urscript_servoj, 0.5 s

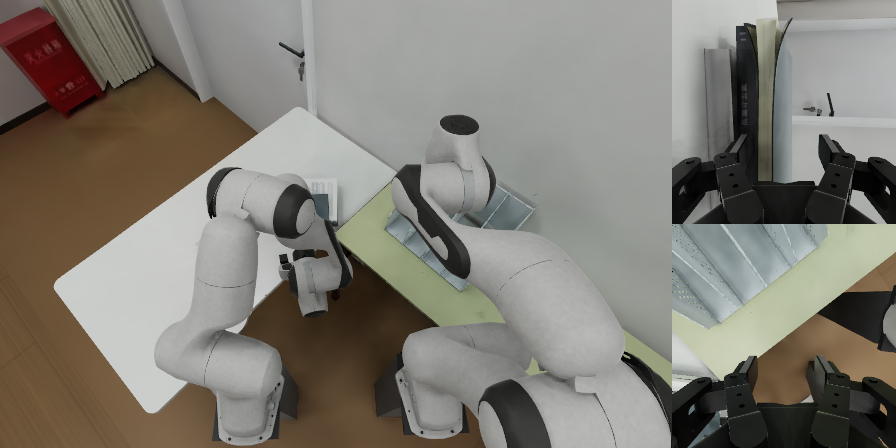R joints 4 -39 2 -152 1 111 43, 332 -216 348, -3 -1 -100, -99 -13 3, 50. L joints -16 42 -14 -147 142 85 48, 490 127 56, 98 19 -12, 12 2 99, 60. Camera -141 27 1154, 50 -2 -86, -3 -100 1
servoj([0.0680, -0.6720, 0.0302, -2.6460, 0.0146, 1.9453, 0.7477]) # right
rq_move(105) # right
servoj([-0.2838, 0.7322, -0.2430, -2.5623, 2.4788, 1.4796, 0.8316]) # left
rq_move(75) # left

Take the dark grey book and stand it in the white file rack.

servoj([-0.2828, 0.7242, -0.2483, -2.5695, 2.4766, 1.4799, 0.8316]) # left
rq_move(76) # left
